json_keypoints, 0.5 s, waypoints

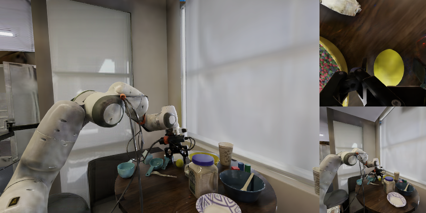R 656 210 27, 12 -15 -98, -69 70 -19, 72. Camera 165 -555 427, 44 90 -7, 90 -44 -2
{"arm": {"points": [642.1, 228.0, 144.9, 687.6, 177.7, 35.9, 624.5, 241.7, 18.4]}}

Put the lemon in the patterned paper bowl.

{"arm": {"points": [647.8, 232.5, 141.1, 695.9, 183.0, 32.8, 632.9, 247.3, 14.3]}}
